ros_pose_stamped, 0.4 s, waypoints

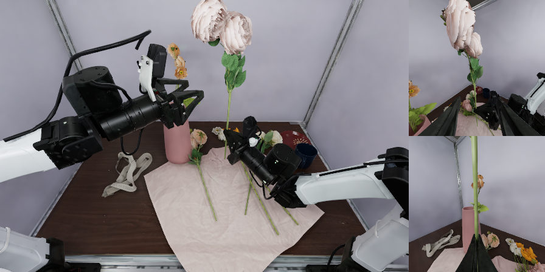R 313 -71 288, 76 61 24, 63 -77 -2, 2. L 232 31 472, 58 -81 12, -81 -58 -1, 58. Camera -157 0 667, 77 0 -64, 0 -100 1
right_pose: {position: {x: 0.3131, y: -0.0714, z: 0.2880}, orientation: {x: -0.585, y: -0.200, z: -0.739, w: 0.269}}
right_gripper: {position: 0.0023}
left_pose: {position: {x: 0.2321, y: 0.0308, z: 0.4723}, orientation: {x: 0.588, y: -0.307, z: 0.666, w: 0.340}}
left_gripper: {position: 0.0576}

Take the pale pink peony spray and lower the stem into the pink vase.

right_pose: {position: {x: 0.2996, y: -0.0759, z: 0.3108}, orientation: {x: -0.549, y: -0.208, z: -0.758, w: 0.285}}
right_gripper: {position: 0.0000}
left_pose: {position: {x: 0.2276, y: 0.0255, z: 0.4724}, orientation: {x: 0.587, y: -0.314, z: 0.659, w: 0.349}}
